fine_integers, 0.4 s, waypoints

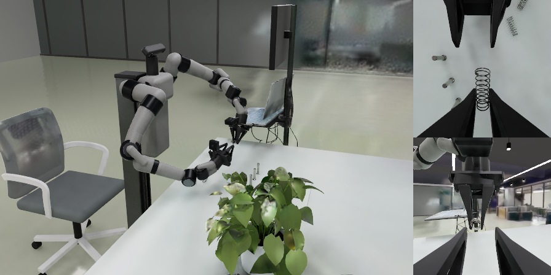R 406 -77 185, 29 86 42, 95 -32 0, 34. L 420 -8 186, -11 -32 -94, -95 31 1, 16. Camera 851 -1664 828, -31 89 -34, 94 33 0
40627,-7712,18466,-10614,-7593,-16630,3372,42028,-785,18587,16728,-23057,2818,1610

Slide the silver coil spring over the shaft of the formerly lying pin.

40414,-7318,18360,-10567,-7590,-16529,3412,42048,-1491,19059,16581,-23143,2877,993
